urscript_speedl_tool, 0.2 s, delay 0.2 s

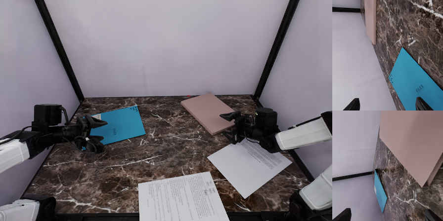R 251 552 556, -60 37 71, 23 93 -28, 89. L -260 477 458, 67 48 57, -36 88 -32, 65. Camera 657, -2 64 77, 100 2 0

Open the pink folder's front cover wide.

speedl(in_tool([0.014, 0.034, 0.045, 0.03, 0.01, 0.00]), a=5) # right
rq_move(17) # right
speedl(in_tool([0.000, 0.000, 0.000, 0.00, 0.00, 0.00]), a=5) # left
rq_move(82) # left
